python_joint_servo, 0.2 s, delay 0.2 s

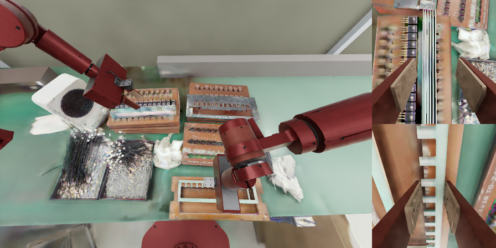R joints 44 97 -20 -96 91 70 13, 429 -112 42, 0 0 -100, 100 -3 0, 22. L joints -37 70 -20 -75 -98 82 32, 692 176 190, 3 -50 -87, -100 -6 0, 42. Base. Head 0 61. Camera 398 1 547, 48 -1 -87, 0 -100 1
right.servo_j([0.759, 1.689, -0.343, -1.676, 1.597, 1.220, 0.236])
right.gripper.move(0.022)
left.servo_j([-0.641, 1.225, -0.350, -1.312, -1.705, 1.428, 0.556])
left.gripper.move(0.042)
base.move(0.000, 0.000, 0.000)
head.move(-0.001, 1.064)

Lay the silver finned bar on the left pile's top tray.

right.servo_j([0.754, 1.690, -0.346, -1.670, 1.594, 1.220, 0.233])
right.gripper.move(0.012)
